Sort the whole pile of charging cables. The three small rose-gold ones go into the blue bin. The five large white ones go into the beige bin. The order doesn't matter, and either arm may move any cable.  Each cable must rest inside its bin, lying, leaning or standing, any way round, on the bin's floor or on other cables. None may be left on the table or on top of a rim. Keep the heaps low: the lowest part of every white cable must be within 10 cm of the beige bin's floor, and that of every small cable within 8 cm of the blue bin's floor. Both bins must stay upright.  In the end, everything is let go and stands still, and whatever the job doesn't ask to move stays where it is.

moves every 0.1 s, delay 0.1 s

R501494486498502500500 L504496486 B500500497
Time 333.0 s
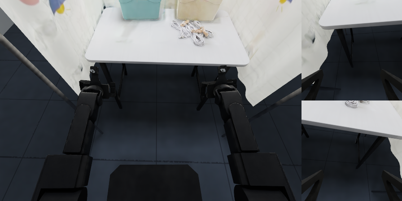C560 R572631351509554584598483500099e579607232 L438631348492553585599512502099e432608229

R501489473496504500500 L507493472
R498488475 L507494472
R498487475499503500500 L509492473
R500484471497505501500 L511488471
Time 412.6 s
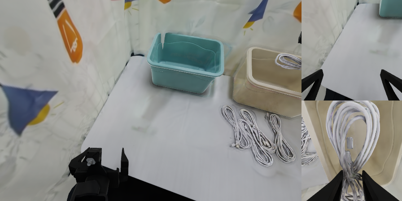C559 R631588332508599513544485588032e641518256 L464615272493553585599512501099e442585159

R515510537501492499490
R509520530501496500490
R506530518501498501490
R507540508498498500490
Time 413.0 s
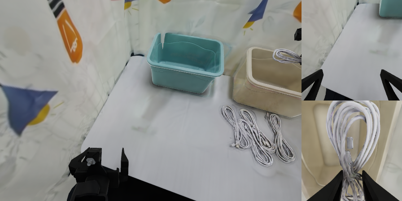C559 R636593345507598519531480593032e636521267 L464615272492553585599512501099e442585159

R503545501497500500490
R500543501
R499545497497500499490
R500531497497501499490
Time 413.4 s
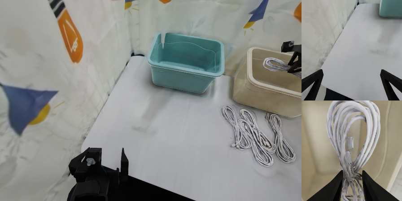C559 R637606347506598521530479593032e634526271 L464615272493553585599512501099e442585159

R499532497497500499490
R500537499
R499545494496500499490e490525512
R499535493495500499490e492521509
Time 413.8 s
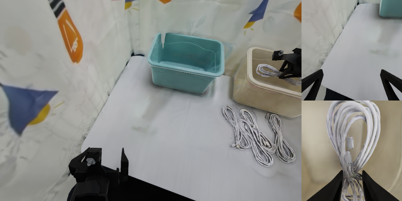C559 R638617347507598520529479593032e632531274 L464615272493553585599512501099e442585159

R497527498
R500520502
R499522499
R499524495
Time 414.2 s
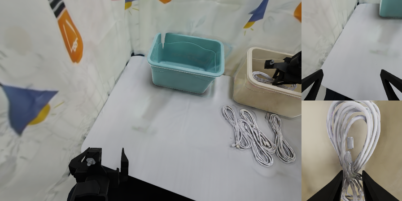C559 R638626347506598519530480593032e629536277 L464615272493553585599512501099e442585159

R500521496
R500517497
R499516496
R499517496
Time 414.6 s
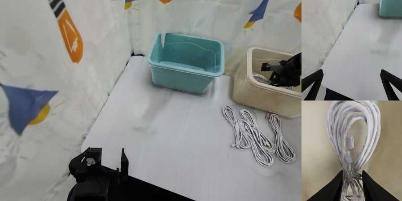C559 R637630347506598520530480593032e628539278 L464615272493553585599512501099e442585159

R499518495
R499518496
R499514495498500499522
R499511495498500499522
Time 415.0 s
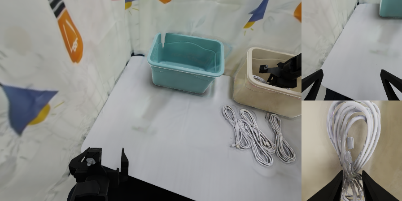C559 R637632347506598520530480593032e627540279 L464615272493553585599512501099e442585159

R499509495498500500519
R499509495
R499508495
R500508495
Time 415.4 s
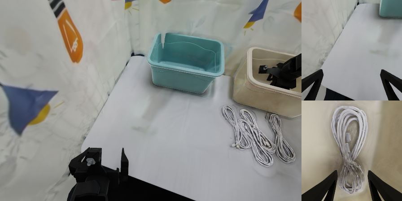C559 R637633347506598520530480593052e626540280 L464615272493553585599512501099e442585159

R499507496
R498505498
R499502500
hold
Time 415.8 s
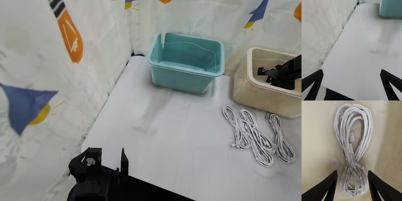C559 R637635346506598518530481593052e626541280 L464615272493553585599512501099e442585159

hold
hold
hold
R500481500
R499462500
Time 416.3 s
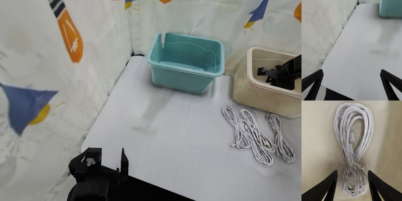C559 R637635346506598518530481593052e626541280 L464615272493553585599512501099e442585159

R498441505503499501500
R503429509505500501500
R501430505504498501500
R497434501503496501500
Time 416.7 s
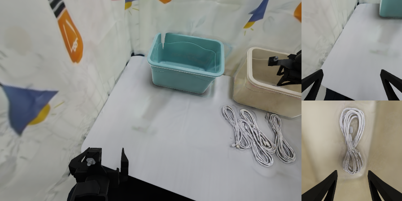C559 R637617344508599514530484594052e631533274 L464615272493553585599512501099e442585159

R494444492503489502500
R495453483502483502500
R495469475500481501500
R493478477501480500500
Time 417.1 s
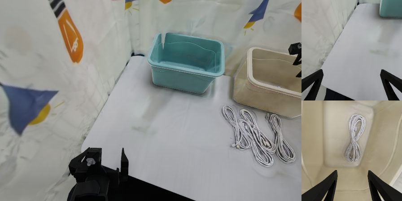C559 R636599339503599514514486598052e636524266 L464615272493553585599512501099e442585159

R489485475500480501500
R489487474500480501500
R491491472500480499500
R491492472500480500500
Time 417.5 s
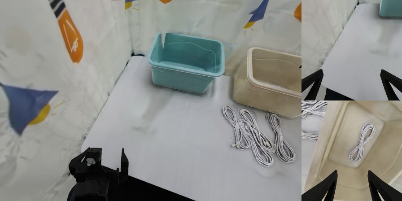C559 R634595330499599513486486598052e640520258 L464615272493553585599512501099e442585159

R490494473499479500500
R491496473499480499500
R490499473499480500500
R491500473498480500500
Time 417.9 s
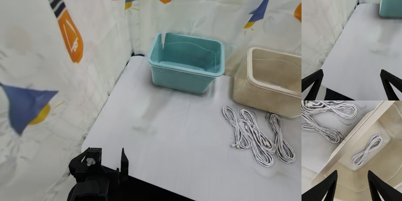C559 R632594320496599511458489590052e642516250 L464615272493553585599512501099e442585159

R492502474498481500500
R491503476499481500500
R493505476499481500500
R493507476499482500500
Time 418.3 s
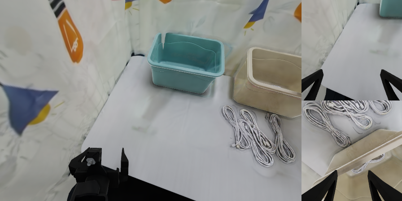C559 R630596312495600507434492575052e644515244 L464615272493553585599512501099e442585159

R494509478499482499500
R493511478499481500500
R494514477498482500500
R496517475497483499500
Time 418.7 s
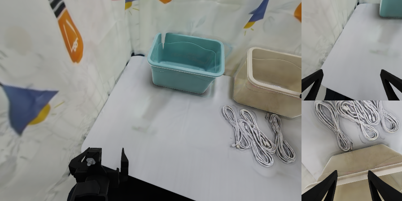C559 R628600306496600505415493553052e644514240 L464615272493553585599512501099e442585159

R495519478497483499500
R495520480498482500500
R496522480498482500500
R499523480498483498500
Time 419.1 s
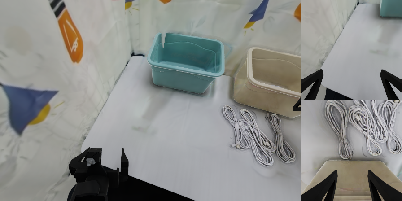C559 R626608300496600502404496527052e645515239 L464615272493553585599512501099e442585159

R500521482498485498500
R499518485498488499500
R501514490499490499500
R502508493499495500500
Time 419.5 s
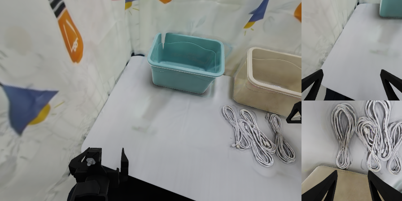C559 R625615295498600500400498506052e645516239 L464615272493553585599512501099e442585159

R502507495500496500500
R501507496500495499500
R501508494499495499500
R499508496500495500500
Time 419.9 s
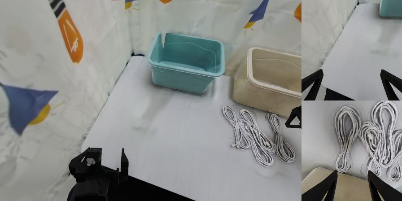C559 R626619292500600500400500497052e645517240 L464615272493553585599512501099e442585159

R499507497500495500500
R500507496499495499500
R500506497499496499500
R499504498
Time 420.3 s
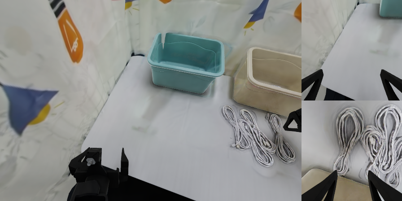C559 R625622291500600500401500489052e645518241 L464615272493553585599512501099e442585159

hold
hold
hold
R502506500501505501500
R505511501501510501500
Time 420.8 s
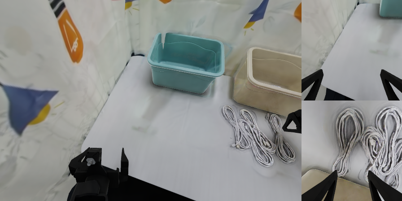C559 R625623291500600500401500490052e644518242 L464615272493553585599512501099e442585159

R508516500499513500500
R509517502499515500500
R509518502499514500500
R509519501500513500500
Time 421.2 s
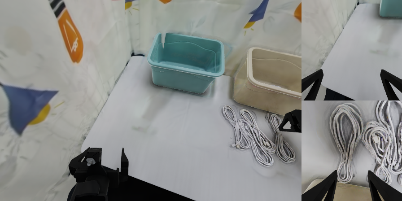C559 R627628292499600501400499507052e644520245 L464615272493553585599512501099e442585159

R507519500499509500500
R505519499499505499500
R503519500500503499500e497513509
R501519498e497514508
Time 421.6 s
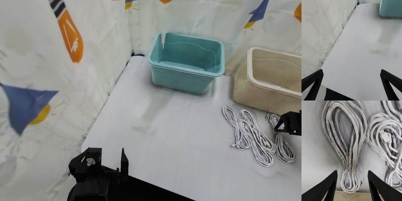C559 R630637292499600500402499520052e642524251 L464615272493553585599512501099e442585159

R501518501
R500515506
R499509505
R500504502
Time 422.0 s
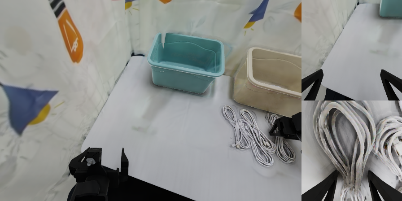C559 R630644291500600499402500521052e641529254 L464615272493553585599512501099e442585159

R500503503500500500460
R500503503500500500460
R495503503501499501462
R495500501500500501475
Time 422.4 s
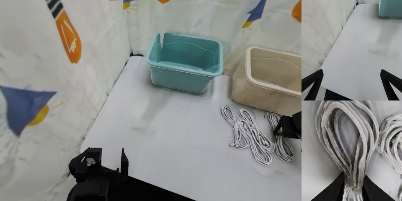C559 R631644292500600500402500522026e641529255 L464615272492553585599512501099e442585159

R495500501500500501475
R494500502501499501475
R492487496
R491474490
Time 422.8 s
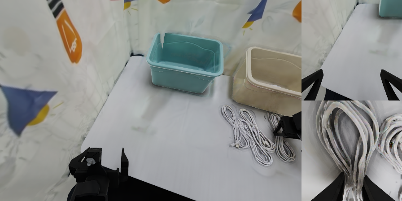C559 R631644292500600500402500522026e641529255 L464615272493553585599512501099e442585159

R489460484501504502490
R494453483502509501490
R488449480502513503490
R484444481503517503490
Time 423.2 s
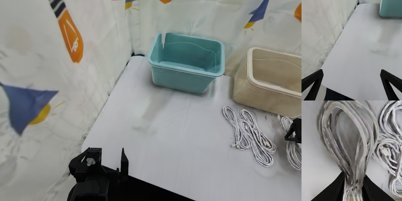C559 R630631283502600497405503530026e644521243 L464615272493553585599512501099e442585159

R487462492504509503490
R489483501504501503490
R493495504
R494495505
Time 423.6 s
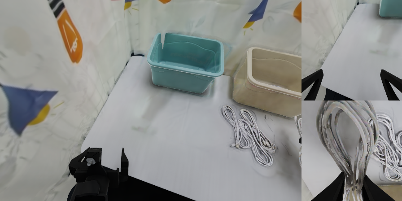C559 R628621278500600498409501542026e645515232 L464615272493553585599512501099e442585159

R494495505
R494495505
R495496504
R498498502
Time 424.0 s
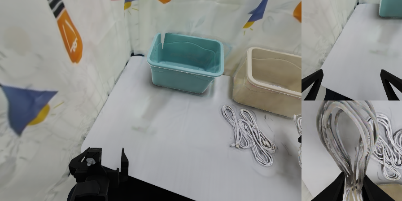C559 R627620279499600499409500541026e645515232 L464615272493553585599512501099e442585159

hold
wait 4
R500483499500506500490
R500467498500513500490
R499458503503517500490
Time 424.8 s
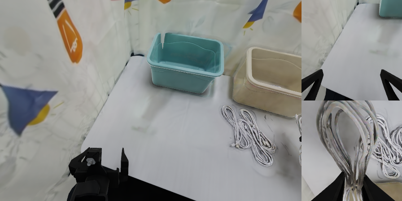C559 R627616279499600498412500547026e645514230 L464615272493553585599512501099e442585159

R501460503503518499490
R500466510503517499490
R500470515503518500490
R503477520502518499490
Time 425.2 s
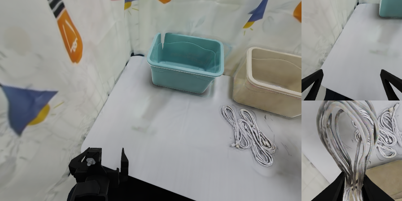C559 R627602280499600499426500568026e645512223 L464615272493553585599512501099e442585159

R503481526502518499490
R504487533502518499490
R509489537502519498490
R513493538501520498490
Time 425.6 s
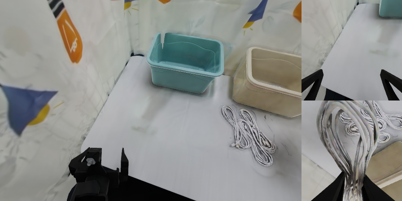C559 R626594289500600500451500587026e645513229 L464615272493553585599512501099e442585159

R513495542502520498490
R514498542501521498490
R515501541501521498490
R514505523499514498490
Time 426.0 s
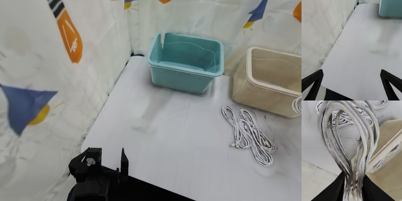C559 R627591304501600503475497597026e644514241 L464615272493553585599512501099e442585159

R514505521498514499490
R511504528499518499490
R511505524499512498490
R509505523498513499490
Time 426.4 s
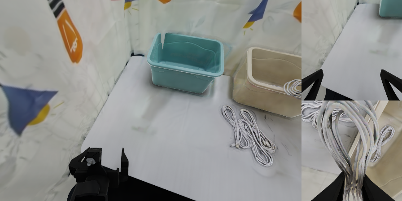C559 R630591315503600503495497600026e642516250 L464615272493553585599512501099e442585159

R511503528499519498490
R513503524499513497490
R509506523499512498490
R511509528499518498490
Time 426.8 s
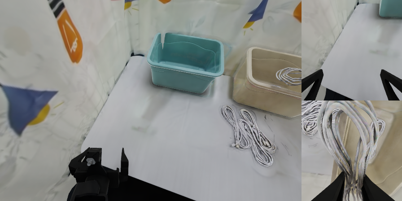C559 R630591324503600503511497599026e639515259 L464615272493553585599512501099e442585159

R511508521498512498490
R509517516499508498490
R510528514499510498490
R509538511497511498490
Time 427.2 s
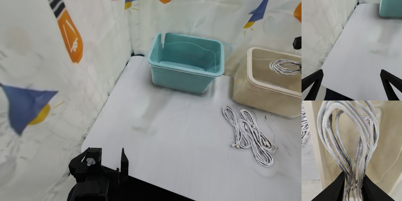C559 R632595335504600504530495595026e635516268 L464615272493553585599512501099e442585159

R504543504496506498490
R505542498497502499490
R507543495497501499490
R506532494497502498490
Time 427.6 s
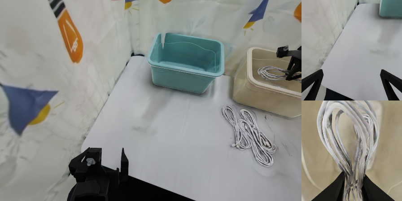C559 R633609338504600502535496594025e632522275 L464615272493553585599512501099e442585159

R504532496498501498490
R503537497
R503543494497501499490
R503534493497501498490
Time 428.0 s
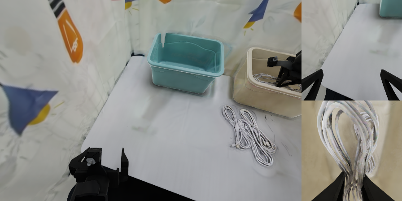C559 R633621338504600503536496593025e629528278 L464615272493553585599512501099e442585159

R506527495497501498490
R507524495
R506525494498501497490e493517506
R505523493498501498490e495516503
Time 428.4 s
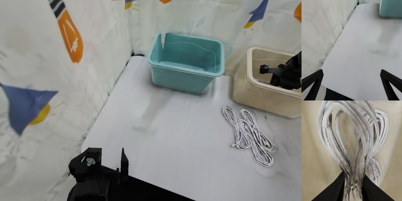C559 R633630338504600502536497593025e626533282 L464615272493553585599512501099e442585159

R503519494
R504514498
R503512498
R503513496
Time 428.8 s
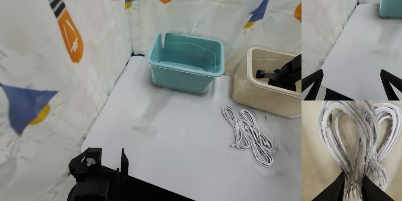C559 R634635337504600501536497593025e625536283 L464615272493553585599512501099e442585159

R504514495
R504514495
R504512495
R504509495498500498519
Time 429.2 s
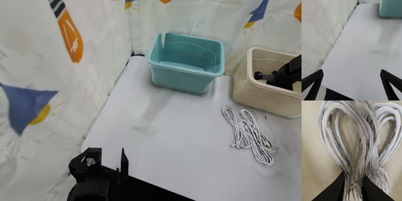C559 R633638337504600501536497593025e623538284 L464615272493553585599512501099e442585159

R504507495498500498519
R504506495498500498516
R503506495
R503506495
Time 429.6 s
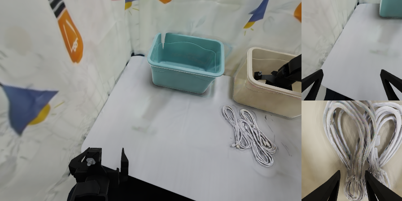C559 R633638338504600501536497593042e623539285 L464615272493553585599512501099e442585159

R502505496
R502503497
R501501499
hold
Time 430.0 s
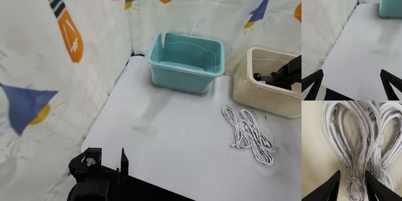C559 R634639337505600501536498593042e622539285 L464615272493553585599512501099e442585159

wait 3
R500482499
R500464499
R498444504503500503500
R503433507504501502500
R500433506504500502500
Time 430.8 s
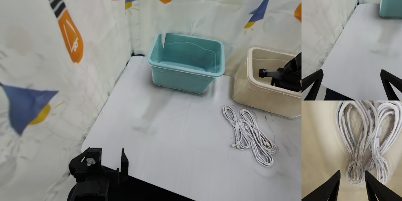C559 R634630335507600496536501593042e626534282 L464615272493553585599512501099e442585159

R496436505504499502500
R487440500503503502500
R481442495504507503500
R474462487503508502521e517488467
